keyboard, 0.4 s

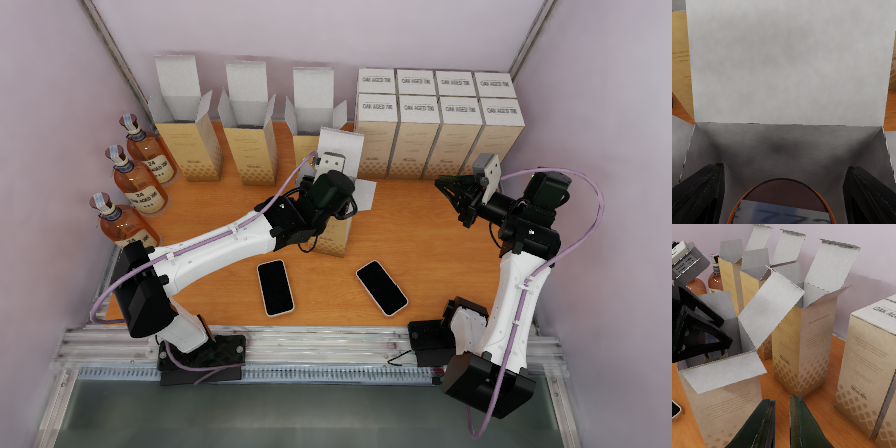R 227 599 430, -77 15 61, 62 0 78, 7. L 1 682 484, 20 51 84, 97 0 -23, 55. Camera 945, 2 87 49, 100 -2 0

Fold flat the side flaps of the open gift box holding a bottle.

L> d1 r2
